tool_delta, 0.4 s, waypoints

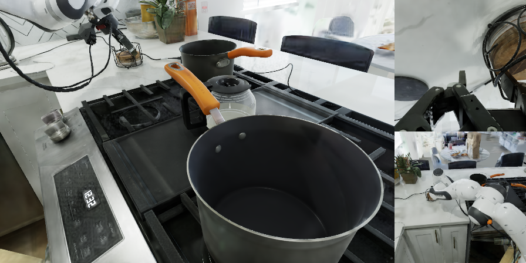R -275 258 1013, 42 84 34, -52 -8 85, 44. Camera 333, -3 54 84, 100 5 0

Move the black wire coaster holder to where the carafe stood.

R493508511498499498460
